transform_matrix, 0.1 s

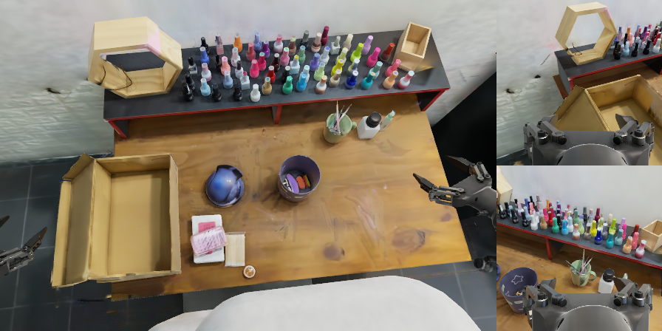R 332 -443 344, 76 30 -57, 38 -92 3, 89. L 296 453 356, 75 -30 -59, -37 -93 0, 89. Camera 121 -1 1070, 33 -4 -94, -11 -99 0
right matrix: 0.520 0.382 0.764 0.332 0.243 -0.923 0.297 -0.443 0.819 0.031 -0.573 0.344; gripper: 0.089
left matrix: 0.543 -0.374 0.752 0.296 -0.221 -0.927 -0.302 0.453 0.810 -0.002 -0.586 0.356; gripper: 0.089

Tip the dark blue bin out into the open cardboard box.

right matrix: 0.498 0.437 0.749 0.377 0.258 -0.899 0.353 -0.397 0.828 0.017 -0.561 0.316
